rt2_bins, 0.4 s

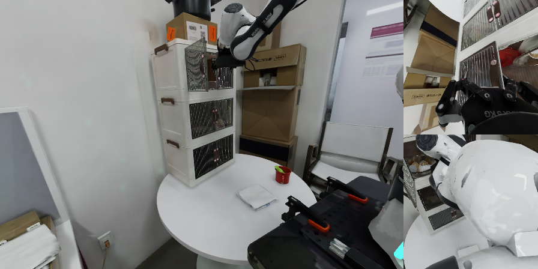R 787 -74 670, 71 -36 -61, 45 89 0, 82. Camera -5 477 594, 86 -42 -30, -46 -89 -6

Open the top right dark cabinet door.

0 98 101 128 136 145 141 14
